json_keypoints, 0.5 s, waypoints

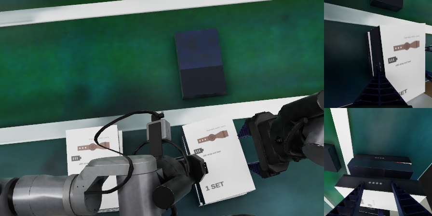R 295 -179 115, 9 29 -95, -98 -15 -14, 58. L 275 -58 114, 29 -37 -88, 4 -92 40, 0. Camera 139 16 1079, 27 -3 -96, -11 -99 0
{"right": {"points": [284.1, -214.1, 228.9, 332.8, -173.1, 120.0, 256.8, -184.9, 109.2]}, "left": {"points": [240.0, -13.8, 219.7, 275.6, -67.2, 117.8, 274.7, -48.9, 109.9]}}

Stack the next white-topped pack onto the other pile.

{"right": {"points": [281.5, -158.8, 270.4, 329.8, -116.1, 162.1, 254.4, -127.7, 151.3]}, "left": {"points": [242.3, 35.7, 261.9, 278.3, -19.2, 161.0, 277.5, -0.9, 152.8]}}
